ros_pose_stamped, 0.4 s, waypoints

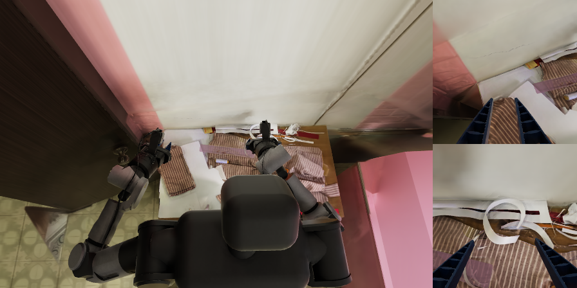R 445 -140 89, 60 2 -80, 5 -100 1, 89. L 404 266 191, 73 -29 -62, -37 -93 0, 29. Camera 10 47 1307, 33 1 -94, -2 -100 -2
right_pose: {position: {x: 0.4452, y: -0.1404, z: 0.0890}, orientation: {x: -0.948, y: -0.023, z: -0.317, w: 0.004}}
right_gripper: {position: 0.0886}
left_pose: {position: {x: 0.4043, y: 0.2664, z: 0.1905}, orientation: {x: 0.884, y: -0.171, z: 0.427, w: 0.083}}
left_gripper: {position: 0.0294}

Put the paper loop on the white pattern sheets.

right_pose: {position: {x: 0.4877, y: -0.1391, z: 0.0339}, orientation: {x: -0.940, y: 0.032, z: -0.339, w: -0.013}}
right_gripper: {position: 0.0883}
left_gripper: {position: 0.0300}
